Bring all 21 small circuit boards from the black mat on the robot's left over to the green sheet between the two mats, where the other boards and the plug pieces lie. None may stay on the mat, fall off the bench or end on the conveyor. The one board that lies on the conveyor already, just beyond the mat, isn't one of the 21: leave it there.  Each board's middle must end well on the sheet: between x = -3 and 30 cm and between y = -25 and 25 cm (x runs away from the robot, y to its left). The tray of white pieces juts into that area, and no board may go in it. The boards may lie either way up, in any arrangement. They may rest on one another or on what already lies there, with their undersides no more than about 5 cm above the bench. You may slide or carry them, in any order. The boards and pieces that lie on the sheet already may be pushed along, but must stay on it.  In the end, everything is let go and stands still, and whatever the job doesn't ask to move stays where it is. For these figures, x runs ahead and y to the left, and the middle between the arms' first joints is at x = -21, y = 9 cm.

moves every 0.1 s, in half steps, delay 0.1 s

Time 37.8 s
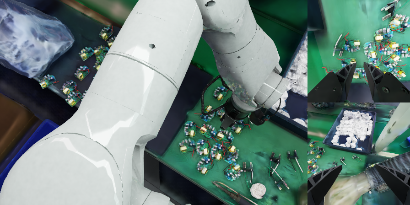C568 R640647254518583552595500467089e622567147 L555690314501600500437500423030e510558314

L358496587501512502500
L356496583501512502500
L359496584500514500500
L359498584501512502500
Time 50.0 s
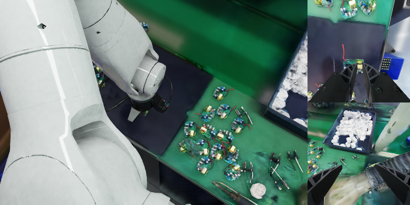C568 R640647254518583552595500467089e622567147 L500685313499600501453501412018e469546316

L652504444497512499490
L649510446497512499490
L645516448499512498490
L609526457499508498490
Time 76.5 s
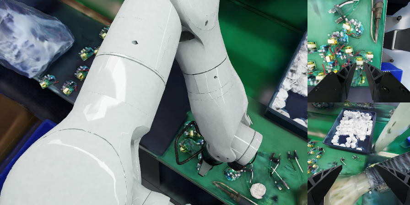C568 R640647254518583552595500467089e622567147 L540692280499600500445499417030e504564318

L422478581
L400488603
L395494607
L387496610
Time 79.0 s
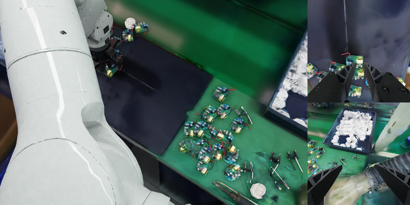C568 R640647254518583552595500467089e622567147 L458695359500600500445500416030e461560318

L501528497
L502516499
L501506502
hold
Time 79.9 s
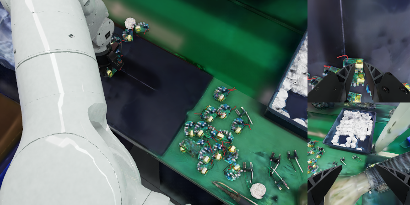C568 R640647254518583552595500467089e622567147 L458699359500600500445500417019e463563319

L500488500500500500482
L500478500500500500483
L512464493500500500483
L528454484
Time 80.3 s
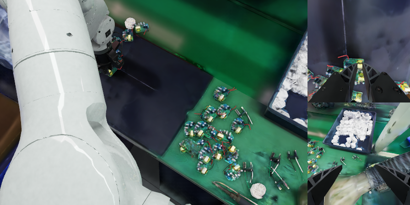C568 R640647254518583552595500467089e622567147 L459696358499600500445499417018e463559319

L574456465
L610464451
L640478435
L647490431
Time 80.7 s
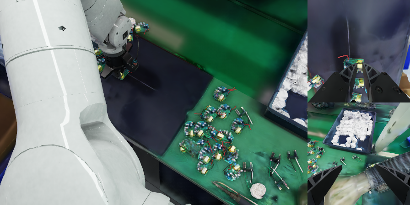C568 R640647254518583552595500467089e622567147 L477689349499600500446500416018e467551318

L650496424
L647498424
L646500420
L646502420
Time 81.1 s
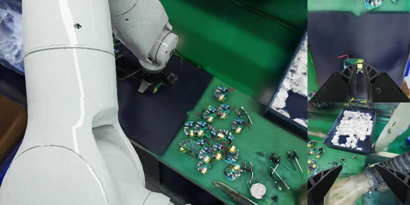C568 R640647254518583552595500467089e622567147 L507688334500600501446500416018e480549319

L646502420
L646502420
L645502418
L644502421e584536487
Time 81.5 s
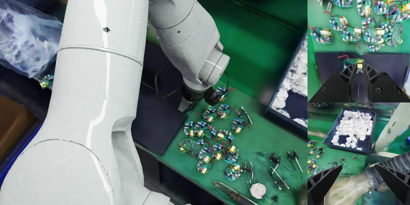C568 R640647254518583552595500467089e622567147 L540688318499600500446500416018e499554317

L644502421e588540480
L646504420
L642510422
L639516424
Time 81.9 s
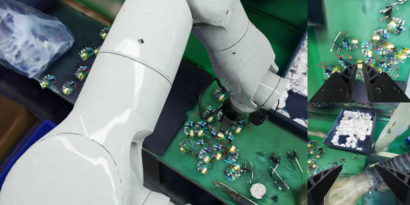C568 R640647254518583552595500467089e622567147 L565689305500600500446500416018e514561313

L605528438
L575536453
L533542477
L514540488
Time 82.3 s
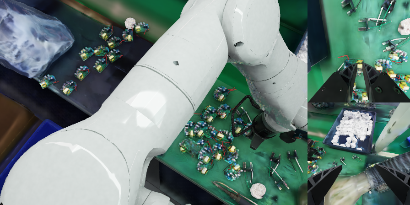C568 R640647254518583552595500467089e622567147 L582695296500600500445500417018e527570305

L498532497
L496524498
L497512499
L498504501e506496494
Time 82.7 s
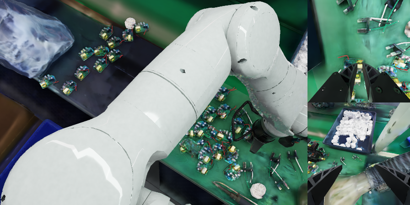C568 R640647254518583552595500467089e622567147 L582700295500600499445499416018e529574303

hold
L500500504
L500500504
hold
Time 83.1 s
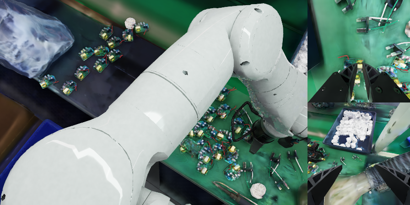C568 R640647254518583552595500467089e622567147 L582700295500600500445499417018e529574303

hold
L499498503502498499514
L501498502502498499513
L497488499500500500511
L498478501
L484462509
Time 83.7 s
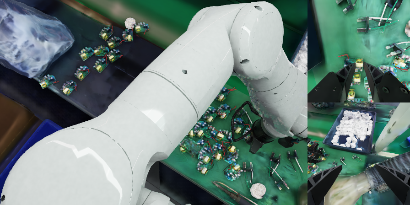C568 R640647254518583552595500467089e622567147 L582698296500600500445500417030e528571304

L472452516
L433454540
L402464558
L373480572
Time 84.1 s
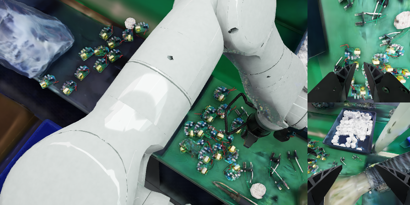C568 R640647254518583552595500467089e622567147 L569690301500600500444500417030e519563310

L367492573
L360498574
L360498574
L360496574
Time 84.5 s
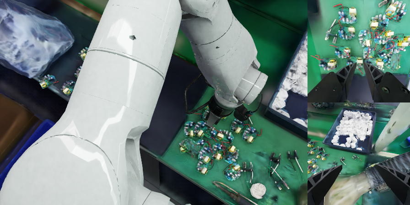C568 R640647254518583552595500467089e622567147 L542689316501600500444500417030e501555317

L361496572500498500500
L363498571
L363498571
L361498572
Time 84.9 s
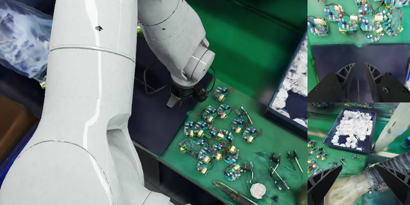C568 R640647254518583552595500467089e622567147 L515689329501600499443500418030e484550319

L362498573
L362498573503498501500
L362498573
L362500573
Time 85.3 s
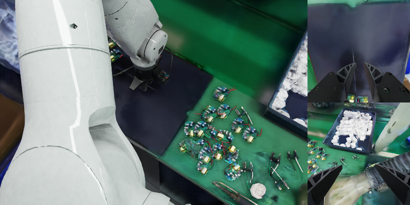C568 R640647254518583552595500467089e622567147 L484689345500600500442500418030e470550318

L362502573
L363504571
L362508569
L384510554
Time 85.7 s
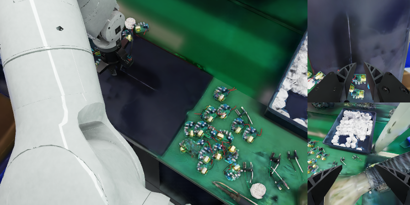C568 R640647254518583552595500467089e622567147 L461689358501600500442501418030e462554317

L403512543
L444512523500500500500
L475510509
L497506499
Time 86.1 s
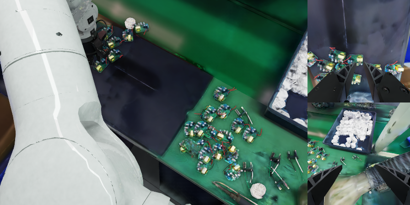C568 R640647254518583552595500467089e622567147 L448690364500600500443500418030e458560317

hold
hold
hold
hold
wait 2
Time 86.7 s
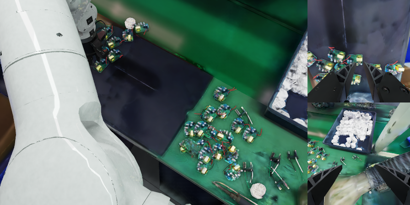C568 R640647254518583552595500467089e622567147 L448691364500600500443500418030e458561317

hold
L503516501
L503532498
L501538497
L501540497
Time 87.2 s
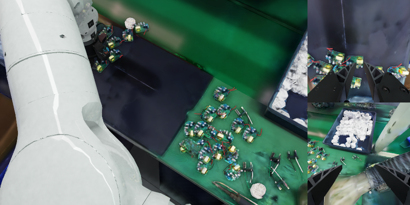C568 R640647254518583552595500467089e622567147 L448695364501600501443501418030e459564318

L502528499
L501516497
L501506502
hold
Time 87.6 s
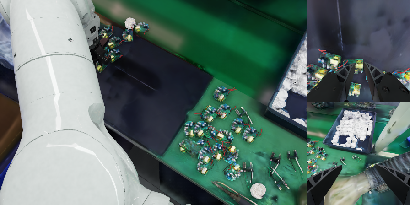C568 R640647254518583552595500467089e622567147 L448699364500600500443500418030e460568318

hold
hold
hold
L503498501500498500470
L500498500500498500470
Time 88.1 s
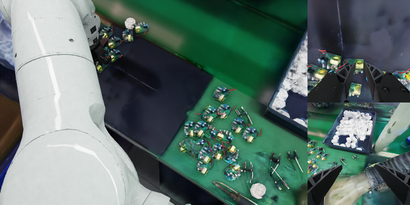C568 R640647254518583552595500467089e622567147 L448699364501600500443501418019e460568318

L500484500500500500482
L500472500498500501483
L510450494501498502483
L525436488
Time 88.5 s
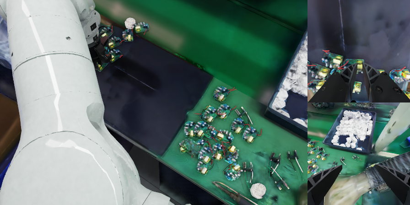C568 R640647254518583552595500467089e622567147 L450693362499600500443499418018e460561318

L567442469
L599452456
L625472441
L630486438
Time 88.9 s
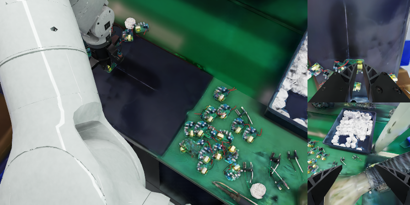C568 R640647254518583552595500467089e622567147 L465686354499600501444500417018e463550317

L635496430
L634496429
L632498428
L630498429e545500507
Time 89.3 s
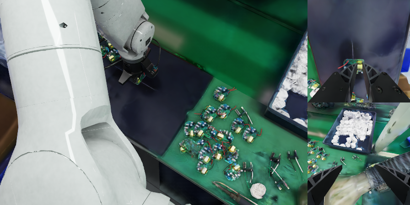C568 R640647254518583552595500467089e622567147 L492685341500600501445501417018e472546317

L628500425e550508506
L630502424497500499490
L630502424
L630502424
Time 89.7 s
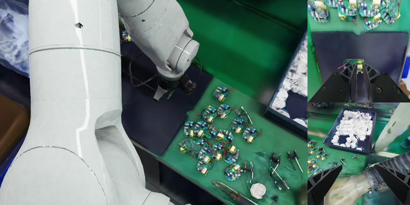C568 R640647254518583552595500467089e622567147 L518685328500600501445501416018e484548318

L627502424
L627502424
L624508427
L621516429499500498490
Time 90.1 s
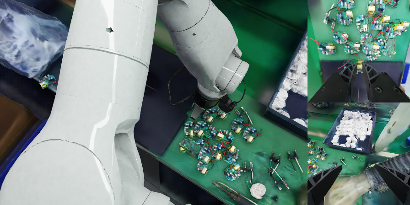C568 R640647254518583552595500467089e622567147 L544685314500600501445501416018e500553317

L590526444
L563534457
L529538479
L512536489
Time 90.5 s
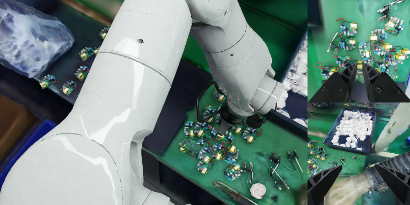C568 R640647254518583552595500467089e622567147 L559691305501600501445501416018e511560315

L498528497
L495522498
L496512500
L498504501
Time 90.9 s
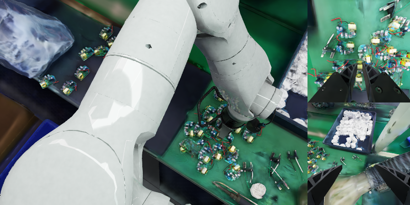C568 R640647254518583552595500467089e622567147 L559695305501600500445501416018e513564314

hold
hold
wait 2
L497500499498500501514
L498500501500500500513
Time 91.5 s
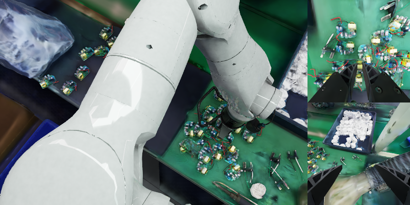C568 R640647254518583552595500467089e622567147 L559695305500600500445500416019e513564314

L499494503500500500511
L497486499
L485476511
L471470521500502500500
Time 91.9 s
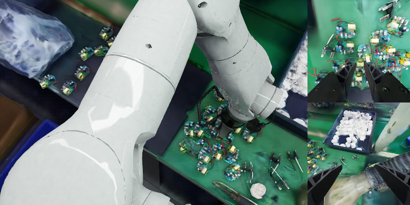C568 R640647254518583552595500467089e622567147 L558693305500600500445500417030e511562315

L435474551500504500500
L405480572500506500500
L380488588503506501500
L375492591503506501500
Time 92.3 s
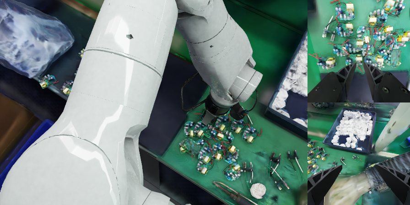C568 R640647254518583552595500467089e622567147 L541689317501600500440500420030e500555318

L370496592501506502500
L371496593500506500500
L371498593500504500500
L368498595501504502500
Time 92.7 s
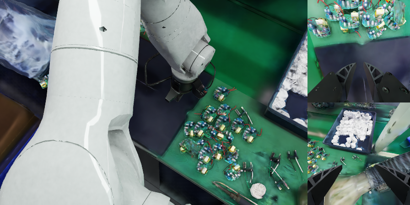C568 R640647254518583552595500467089e622567147 L516689335501600499435500424030e486551319

L370498594501506502500
L370498594503506501500
L369500593503506501500
L368500591501506502500
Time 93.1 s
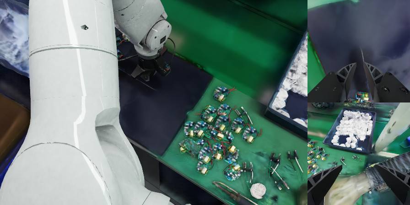C568 R640647254518583552595500467089e622567147 L491689354501600500430501429030e475553320

L365504590501506502500
L366508587501504502500
L385512569499504503500
L405514556
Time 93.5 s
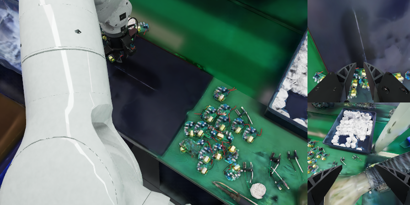C568 R640647254518583552595500467089e622567147 L467689371501600500426501433030e468561320

L446512530
L471510510501500502500
L493506499
hold
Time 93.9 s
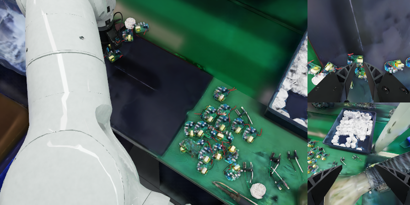C568 R640647254518583552595500467089e622567147 L460691375500600500425500434030e467567320

hold
hold
hold
L499516498
L500530500500504500500
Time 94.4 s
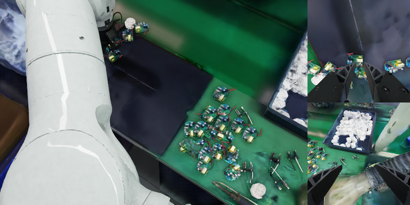C568 R640647254518583552595500467089e622567147 L459692376500600501426501433030e467569320

L501540497
L501540497
L500528496
L501518497
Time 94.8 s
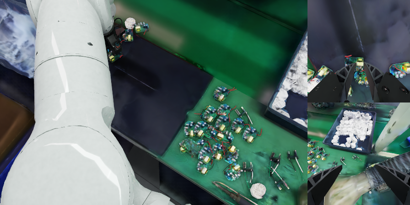C568 R640647254518583552595500467089e622567147 L459698375500600500424500435030e468574320

L503508501
L504502500
hold
hold
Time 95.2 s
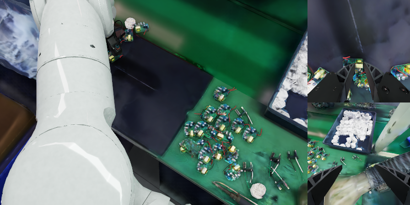C568 R640647254518583552595500467089e622567147 L459699375500600500424500435030e468576320

hold
L501500502500500500470
L501500502500500500470
L500490500500500500483
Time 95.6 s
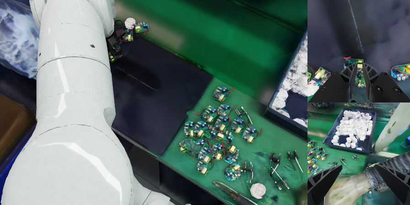C568 R640647254518583552595500467089e622567147 L459699376500600500424500435019e468575320

L502480499500500500483
L514462492500498500483
L528450484
L573454466502496499490
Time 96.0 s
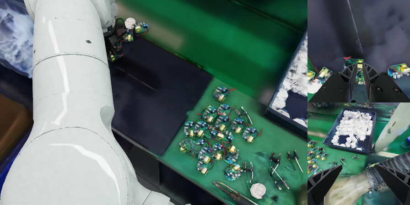C568 R640647254518583552595500467089e622567147 L462694373500600500425499434019e469568320

L608462448502494499490
L640476430498494497490
L648486428499494498490
L651494422499494498490
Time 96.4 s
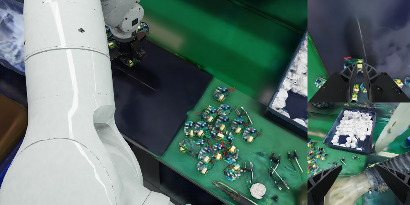C568 R640647254518583552595500467089e622567147 L486689361499600501429500429018e475556320

L649496418499496498490
L647498419499496498490
L647500419499494498490
L648500416499494498490
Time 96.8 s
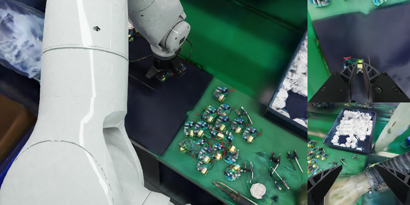C568 R640647254518583552595500467089e622567147 L519688343500600501434500425018e489553319

L647502415497496499490
L647502415497496499490
L645502416499496498490
L646502417499496498490
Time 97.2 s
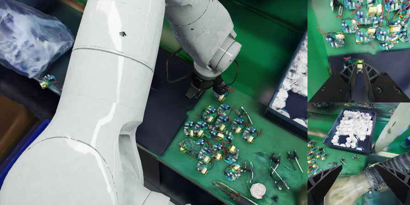C568 R640647254518583552595500467089e622567147 L544688329500600501438500422018e503556317

L646504417499494498490
L645504416499494498490e584546466
L644504414499494498490
L643510415497494499490
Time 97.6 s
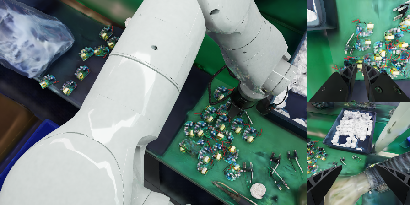C568 R640647254518583552595500467089e622567147 L573688314500600501442501418018e520563310

L639518417497494499490
L607530433
L576538448499498498490
L536542475
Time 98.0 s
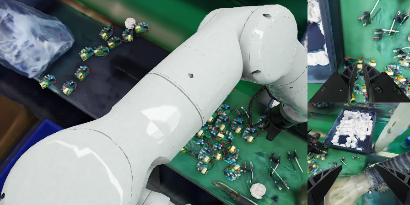C568 R640647254518583552595500467089e622567147 L595693301501600500445501416018e533574299

L511542487
L498534497
L499524498
L500512500
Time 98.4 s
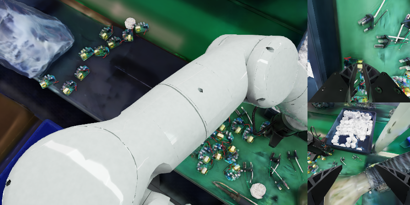C568 R640647254518583552595500467089e622567147 L597699300501600500445501416018e536580295

L500506500
hold
hold
hold
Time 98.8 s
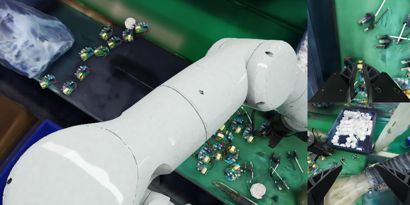C568 R640647254518583552595500467089e622567147 L597699300501600500445501416019e536581294

L500500500500500500514
L500500500500500500513
L500488500500500500511
L500478500
L485462506
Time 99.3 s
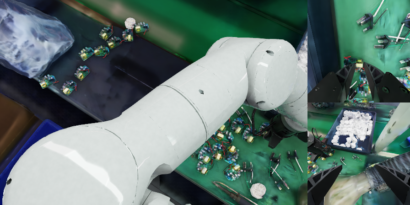C568 R640647254518583552595500467089e622567147 L597698299500600500445500417030e535578296

L467450511
L424452524
L392462533
L364478540
